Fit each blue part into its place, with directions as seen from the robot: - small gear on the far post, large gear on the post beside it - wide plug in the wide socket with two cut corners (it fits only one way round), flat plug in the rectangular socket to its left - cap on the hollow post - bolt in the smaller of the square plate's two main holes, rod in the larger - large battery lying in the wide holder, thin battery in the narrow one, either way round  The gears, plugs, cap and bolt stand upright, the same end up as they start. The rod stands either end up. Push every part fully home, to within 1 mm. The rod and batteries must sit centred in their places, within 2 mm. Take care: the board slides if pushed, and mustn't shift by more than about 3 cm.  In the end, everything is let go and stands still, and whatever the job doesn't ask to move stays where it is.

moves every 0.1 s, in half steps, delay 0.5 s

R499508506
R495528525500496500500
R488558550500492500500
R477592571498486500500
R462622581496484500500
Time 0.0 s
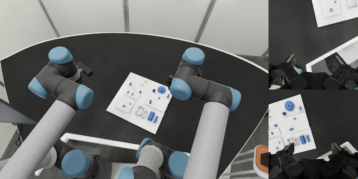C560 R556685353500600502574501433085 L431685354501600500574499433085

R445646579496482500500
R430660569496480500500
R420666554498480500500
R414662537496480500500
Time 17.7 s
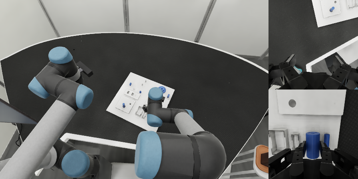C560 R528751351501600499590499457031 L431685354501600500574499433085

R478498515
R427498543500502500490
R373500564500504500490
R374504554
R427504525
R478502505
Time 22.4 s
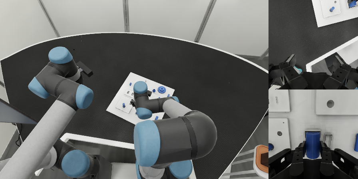C560 R508754360501600499590499456031 L431685354501600500574499433085

R500500500500500500510
hold
hold
hold
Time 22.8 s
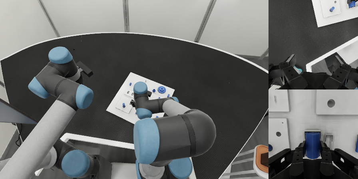C560 R508756360501600499590499456031 L431685354501600500574499433085

hold
hold
hold
hold
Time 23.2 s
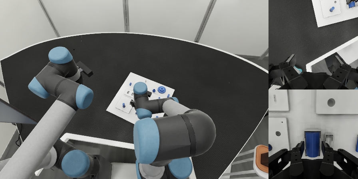C560 R508756360501600499590499456040 L431685354501600500574499433085

hold
R500488502
R500476502
R500466502
R500466502
R500466502
R500470502
R500480502
R500492502
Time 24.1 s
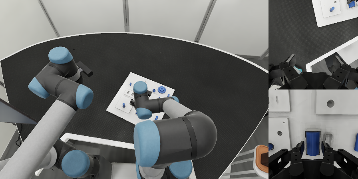C560 R508752360501600499590499456040 L431685354501600500574499433085

hold
hold
hold
R500500502500500500484
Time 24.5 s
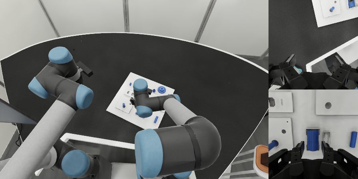C560 R508747360501600499590499456040 L431685354501600500574499433085

R500500502500500500484
R500500502500500500485
hold
hold
hold
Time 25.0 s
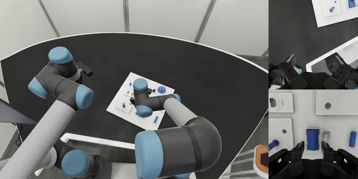C560 R508747360501600499590499456039 L431685354501600500574499433085

R521504493
R569514475
R621528451
R644538428500498500500
R627540420
R585530435
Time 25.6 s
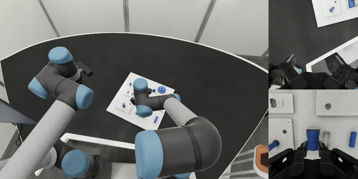C560 R509747360501600499590499456024 L431685354501600500574499433085

R536516465
R509504489
hold
hold
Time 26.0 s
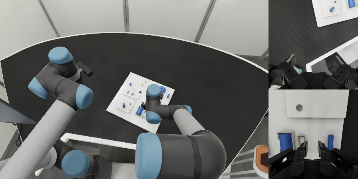C560 R531753350501600499590499457025 L431685354501600500574499433085

R498502496
R498502496
hold
hold
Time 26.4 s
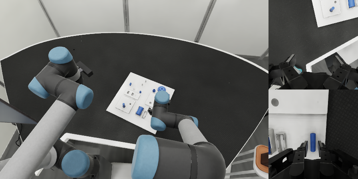C560 R536755346501600499590499456024 L431685354501600500574499433085

hold
R500508500
R500524500
R500530500
R500520498
R500506500
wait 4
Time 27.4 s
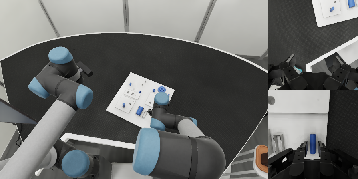C560 R536759346501600500590499457024 L431685354501600500574499433085

R500500500500500500476
R500500500500500500476
R500500500500500500477
R500498498500500500486
R500500500500500500486
R500498498500500500486
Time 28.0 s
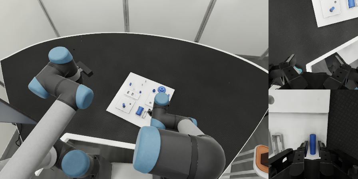C560 R536759346501600499590499457023 L431685354501600500574499433085

hold
hold
hold
hold
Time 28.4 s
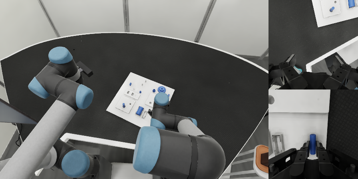C560 R536758345501600499590499457014 L431685354501600500574499433085

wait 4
R500494500
R500484502
R500480502
R500486504
R500494502
R500498504
R500498504
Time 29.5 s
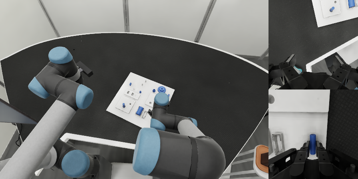C560 R536758345501600499590499457014 L431685354501600500574499433085

R500500504
R500498504
hold
hold
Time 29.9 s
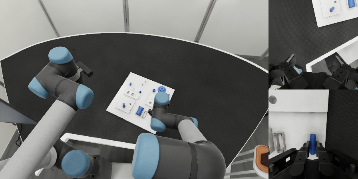C560 R536756345501600499590499457014 L431685354501600500574499433085

hold
R480496515
R430490539
R378486557500502500490
R377490549
R429496525
R478500505
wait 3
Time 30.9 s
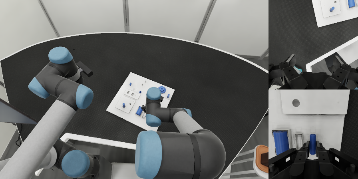C560 R519754354501600500590499456014 L431685354501600500574499433085

R500504498
R500510498
R500512498
R500510498
R500506498
R500504498
hold
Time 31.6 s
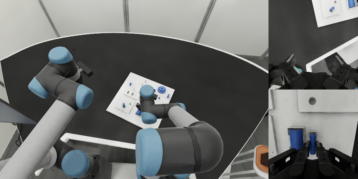C560 R517754354501600500590499456014 L431685354501600500574499433085

hold
hold
hold
hold
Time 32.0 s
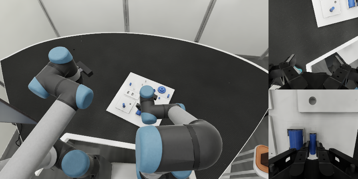C560 R517756354501600499590499456014 L431685354501600500574499433085

hold
hold
R500502498
R500504498
R500504500
R500504500
R500504500
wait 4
R500500500500502500514
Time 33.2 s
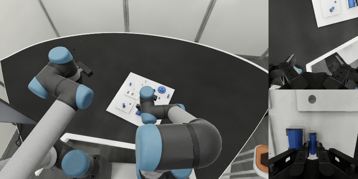C560 R517756354501600499590499456014 L431685354501600500574499433085

hold
hold
R500500500500500500496
R500500500500500500490
R500500500500500500490
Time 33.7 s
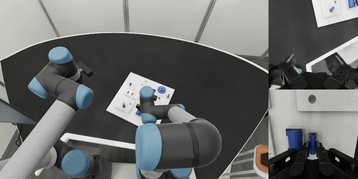C560 R517756354501600499590499456014 L431685354501600500574499433085

hold
hold
hold
hold
